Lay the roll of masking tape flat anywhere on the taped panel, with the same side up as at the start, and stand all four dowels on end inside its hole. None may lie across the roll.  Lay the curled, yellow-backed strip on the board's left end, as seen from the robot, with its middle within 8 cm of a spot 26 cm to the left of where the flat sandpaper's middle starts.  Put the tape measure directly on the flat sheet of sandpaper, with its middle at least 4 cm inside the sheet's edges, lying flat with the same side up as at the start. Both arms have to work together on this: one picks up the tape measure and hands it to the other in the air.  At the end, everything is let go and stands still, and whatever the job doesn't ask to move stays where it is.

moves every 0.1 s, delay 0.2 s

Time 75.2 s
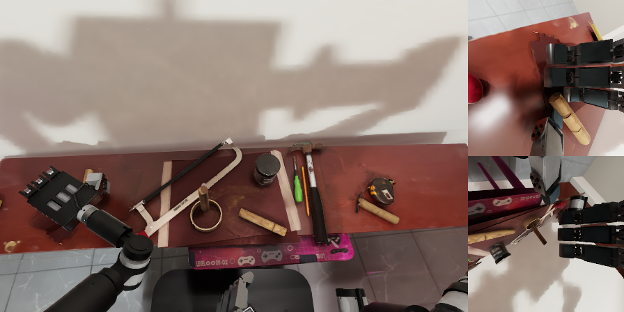C561 R509658251470545584544585471028e586603242 L401685314500600500401500484000e428611229 E500554

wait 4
L500496501e500500499
L500488501e497503493
L499479501e493504487
L499473500e491505484
L500474499e492504485
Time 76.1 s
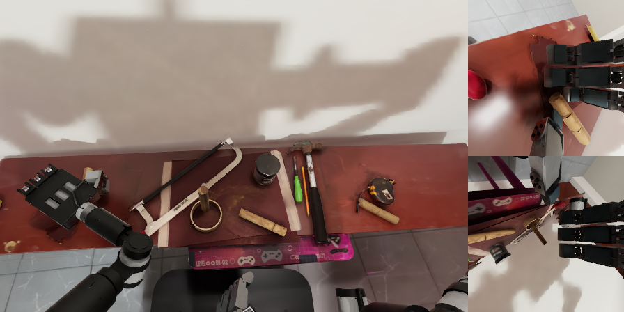C561 R509658251470545584544585471028e586603242 L401681315500600499401500484000e427612226 E500554

L500483498e495503489
L500493499e498501495
hold
hold
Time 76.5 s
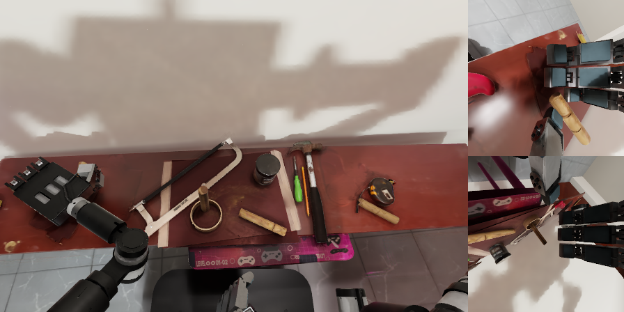C561 R509658251470545584544585471028e586603242 L401673314501600500401500484000e425614221 E500554

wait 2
L495498501501501502500e495501498
L483490504502505507500e483504494
L470480508503511513500e465506487
L464469511505517519500e449506482
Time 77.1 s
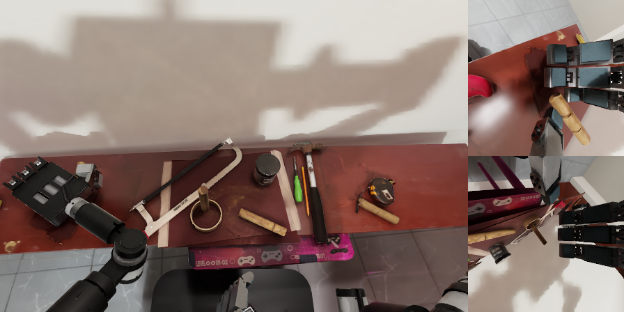C561 R509658251470545584544585471028e586603242 L398671315497600501401497487000e419614219 E500554

L466461511505522524500e437502479
L476455510504526527500e428495477
L494453505503531529500e423487478
L513456497502535529500e420477481
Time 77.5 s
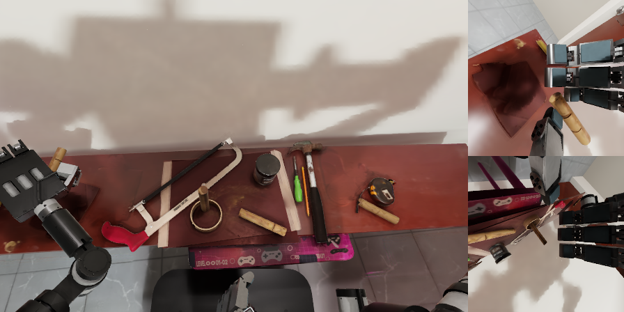C561 R509658251470545584544585471028e586603241 L386658319471595511405470510000e401615212 E500554

L531464487500537528500e423469486
L543473476499537527500e430463493
L549483466498536524500e439460499
L548490461497533520500e450461504
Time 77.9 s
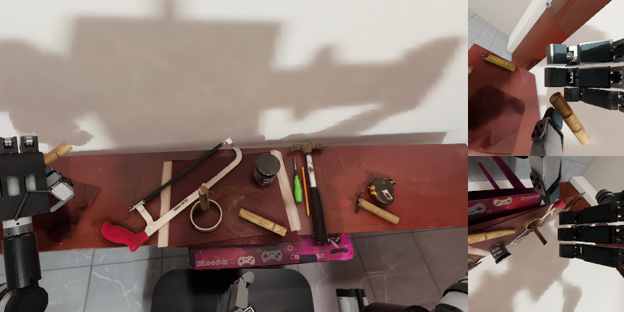C561 R509658251470545584544585471028e586603241 L393640317446577535441437550000e370605205 E500554

L542495460497528516500e461465507
L532498465497521511500e473473508
L518499478498512506500e485484506
L507500491499504503500e494494502
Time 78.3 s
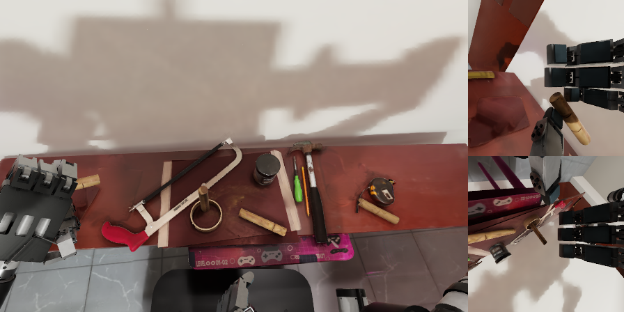C561 R509658251470545584544585471028e586603241 L412636302448564556486429569000e351591206 E500554

L501500498
hold
hold
hold
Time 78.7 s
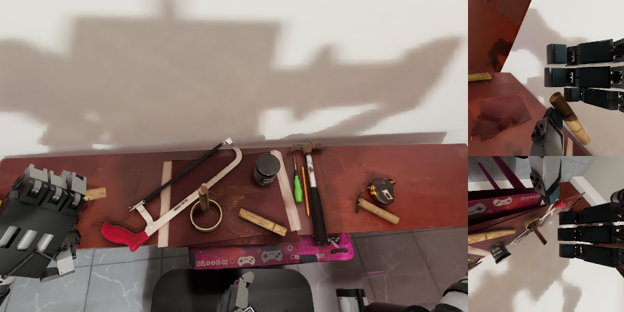C561 R509658251470545584544585471028e586603241 L415636298449563559494429571000e347588207 E500554

L500500501501501501500e499499502
L499500502501504503500e495495505
L497499504502507507500e490488510
L496498507504511511500e486483517
L497498508505515514500e484478523
L498498509506518517500e483473529
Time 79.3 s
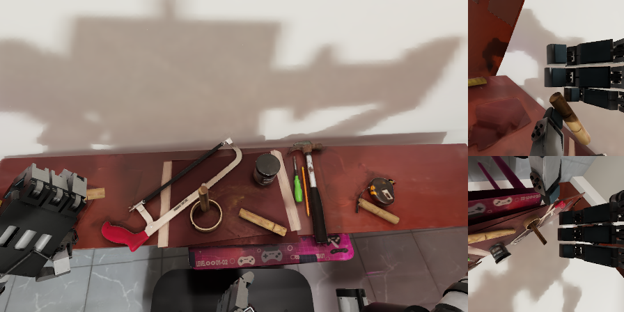C561 R509658251470545584544585471028e586603241 L414635299449558564504428569000e344584211 E500554

L501500510506520520500e484469535
L505501512506523522500e487466541
L509503512506525523500e492464546
L513506511507527524500e499464551
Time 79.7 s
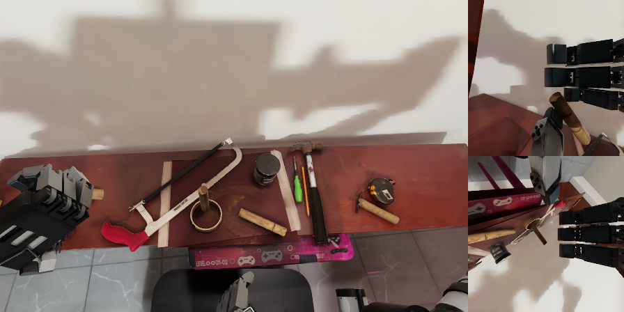C561 R509658251470545584544585471028e586603242 L414635303456540580540429558000e338573223 E500554

L519508511507529524500e507465555
L524508514508529524500e514466559
L533512510507529523500e524471560
L538514507508529522500e532475558
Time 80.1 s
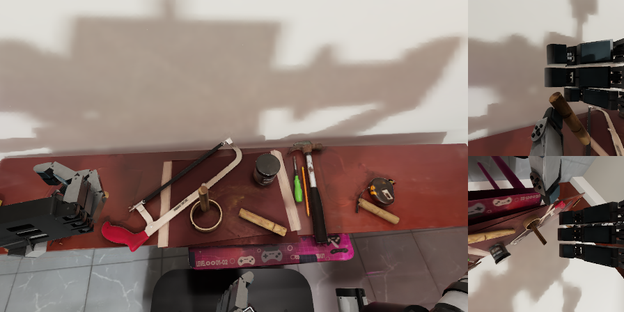C561 R509658251470545584544585471028e586603242 L420637309480521596579446528000e338558244 E500554

L545514506509529520500e539481555
L552514502509528518500e546486551
L557513498509527515500e550491546
L561513493509525512500e553496540
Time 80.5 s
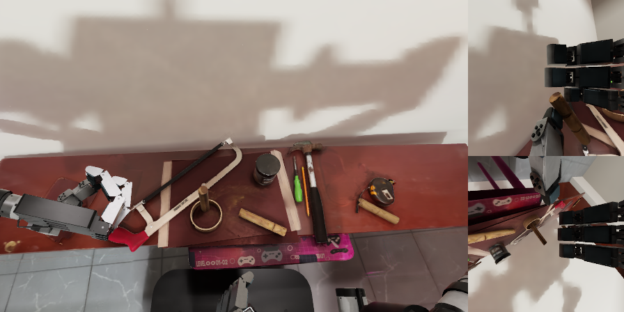C561 R509658251470545584544585471028e586603242 L440643312521509597595476482000e354549269 E500554

L562512488508523509500e553501533
L561511484507521507500e551503526
L558509481507518505500e548505520
L552507479506515503500e542505514
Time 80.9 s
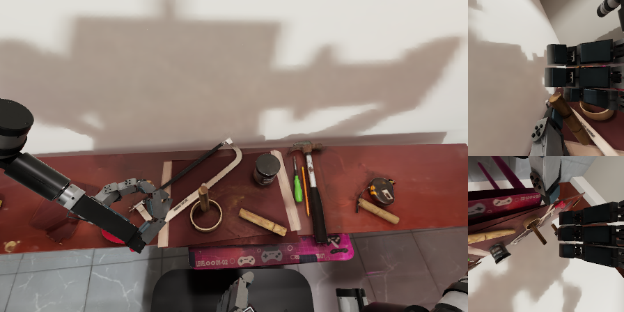C561 R509658251470545584544585471028e586603242 L462647309548505588588491452000e371547283 E500554

L542505481505512501500e534506509
L531503485503509501500e525505506
L518502491502505501500e515502503
L507500497e506501501
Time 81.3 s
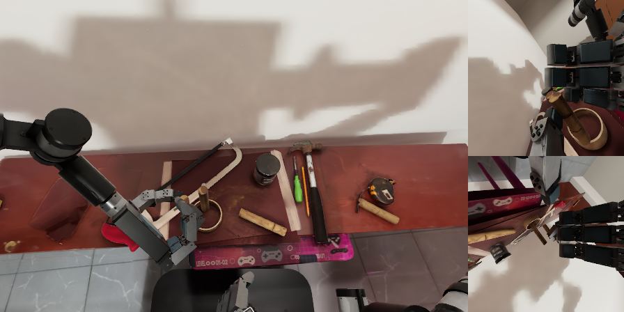C561 R509658251470545584544585471028e586603241 L482650302564501576577499436000e387549289 E500554

hold
hold
hold
hold
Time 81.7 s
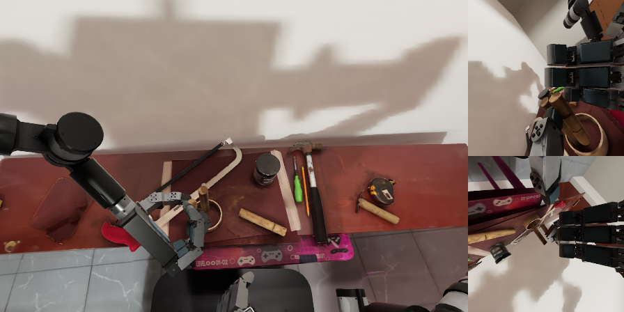C561 R509658251470545584544585471028e586603241 L486650300567500575575500433000e391550290 E500554

L503505503e504506500
L510513506499500500500e512514499
L512514506e515516499
L506508501e508508500
L502502499
hold
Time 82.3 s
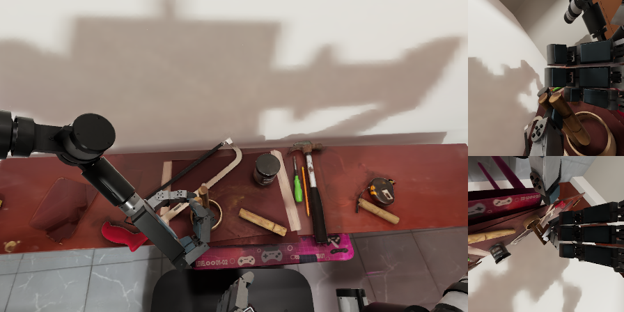C561 R509658251470545584544585471028e586603241 L489654303566501575575500434000e394554290 E500554

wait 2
L499506500e502505499
L499517500e504515497
L499519499e504517496
L500510499e502510498
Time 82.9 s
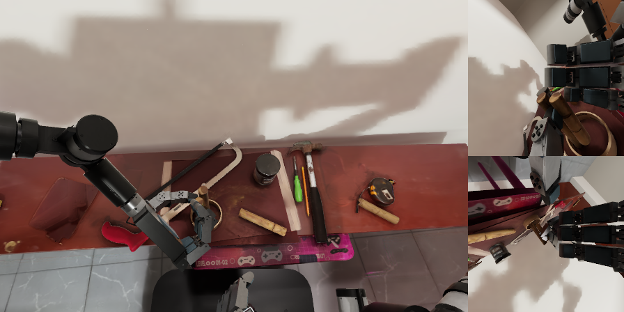C561 R509658251470545584544585471028e586603241 L489658303566501575575500434000e395556290 E500554

L500503499
hold
hold
hold
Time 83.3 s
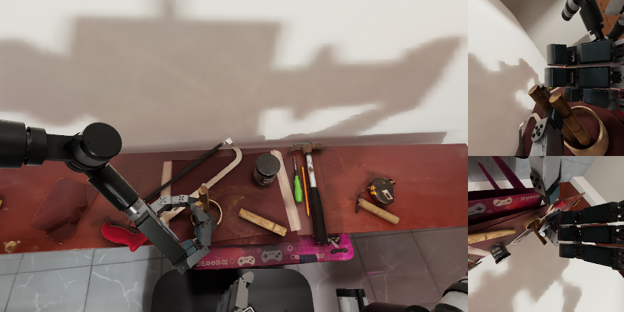C561 R509658251470545584544585471028e586603241 L489660302566501575575500434000e396560289 E500554

L498503502e500503499
L493509504e498509497
L492512504e498510496
L495507501e499506498
L499502500
hold
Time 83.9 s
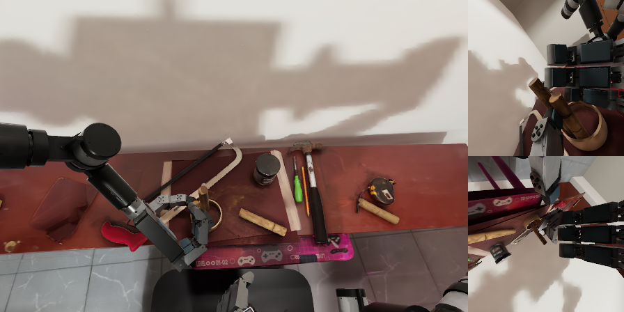C561 R509658251470545584544585471028e586603241 L487664304566501575575500434000e395562288 E500554

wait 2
L500500500500500500540
L500500500500500500540
L500500499500500500520
hold
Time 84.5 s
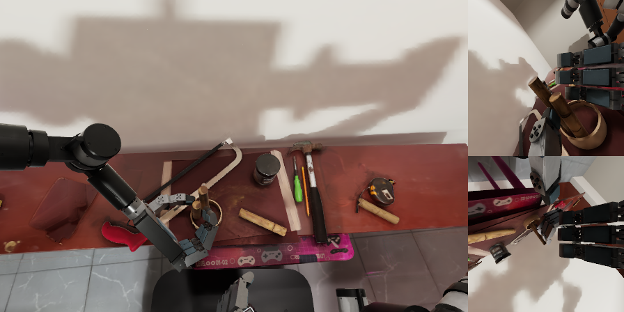C561 R509658251470545584544585471028e586603241 L487664304566501575575500434033e395562288 E500554

hold
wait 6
R501499506500503500500e501501499
R505497522499511501500e502501500
R513496542497521503500e504502500
